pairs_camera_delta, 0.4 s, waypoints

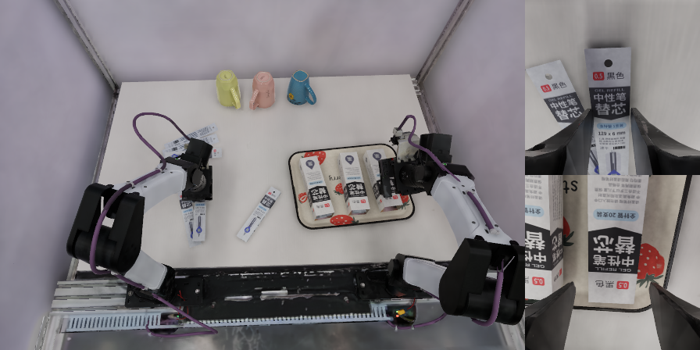R 373 35 897, -8 -1 100, 98 -16 7, 73. L -190 68 961, -6 16 99, 100 -2 6, 34. Camera 907, -1 -46 -89

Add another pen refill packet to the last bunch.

R: position x=+1 y=+1 z=+0 rotation rx=+0.1 ry=+0.4 rz=+0.4 grip=+1 | L: position x=+39 y=-23 z=-45 rotation rx=+0.8 ry=+5.2 rz=+7.4 grip=-5
